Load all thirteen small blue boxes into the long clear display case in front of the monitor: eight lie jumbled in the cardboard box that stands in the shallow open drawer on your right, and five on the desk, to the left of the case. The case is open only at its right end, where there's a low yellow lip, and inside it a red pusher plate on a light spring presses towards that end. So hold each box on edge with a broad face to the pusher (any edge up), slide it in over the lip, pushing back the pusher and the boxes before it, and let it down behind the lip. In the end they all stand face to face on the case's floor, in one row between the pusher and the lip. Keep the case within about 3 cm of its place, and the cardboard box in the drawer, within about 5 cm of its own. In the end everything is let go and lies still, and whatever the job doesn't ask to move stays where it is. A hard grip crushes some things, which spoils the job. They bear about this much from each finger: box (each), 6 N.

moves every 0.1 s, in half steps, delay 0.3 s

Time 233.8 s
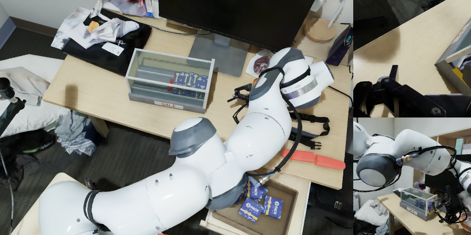C565 R551751373429570492451460578088e517666300

R500492434523458488500
R498494430523460488500
R494494427523460488500
R492494427523458488500
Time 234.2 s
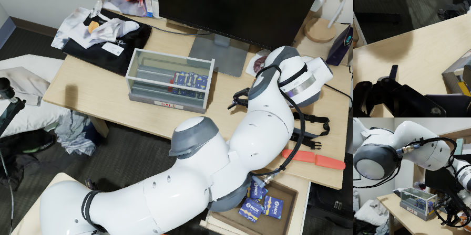C565 R552750367434574485436456563088e518660298

R490496427523458488500
R488496429523458488500
R488498431525460486500
R488498431525460486500
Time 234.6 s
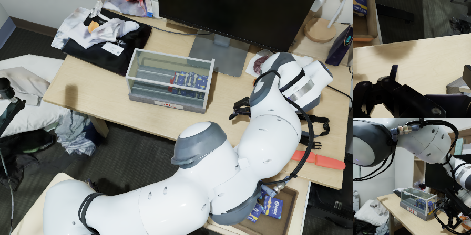C565 R554750358441578481424453544088e520650290

R488498429525460486500
R488498427523460486500
R488498429525460486500
R488500431525458486500
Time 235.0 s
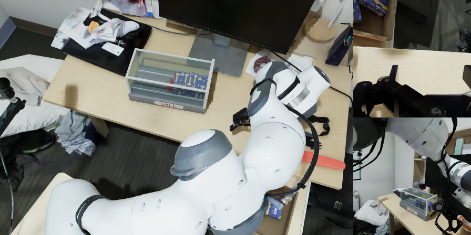C565 R555751349449584480414453520088e520640281

R488502433525458486500
R488504433525460484500e474434426
R488506435525460484500e472438425
R488506435525460486500
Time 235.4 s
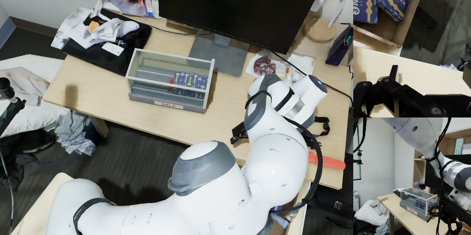C565 R556752341456588481411455500088e519634273

R487508437525460486500
R489510439525460486500
R489512443525460486500
R487514445525460486500
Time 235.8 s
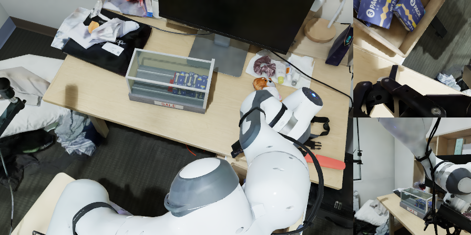C565 R557754333465592483411461477088e518629263

R486518449525460486500
R488520451527460486500
R488522455527460486500
R488524457527460486500
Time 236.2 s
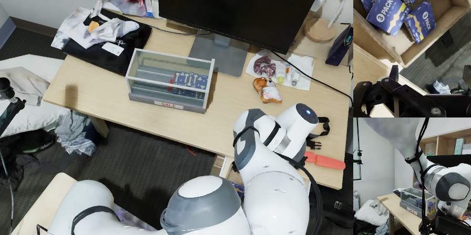C565 R558758325472595488416469456088e516626255

R487528463527460486500
R487532469527460486500
R488540475527462488500
R488548481529462488500
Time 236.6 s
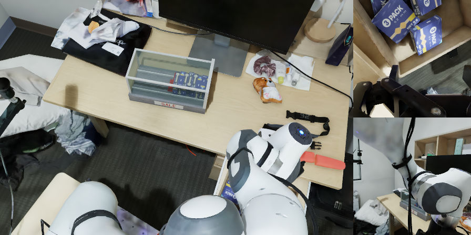C565 R558763317479598494425480437088e515626247

R489538491523474492500
R488540499520482496500
R490536505516486495500
R491534507516488495500
